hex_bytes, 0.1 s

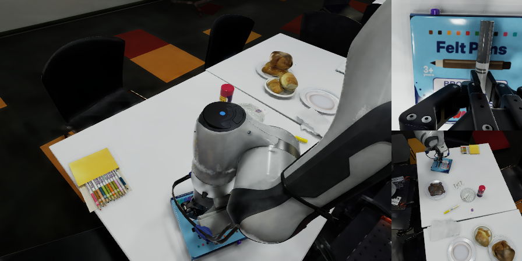R 68 573 264, 3 100 0, -94 3 -35, 14. Camera 618, 5 71 70, 100 -7 0

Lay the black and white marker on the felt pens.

7FB7FC7FE7FC810800FFF
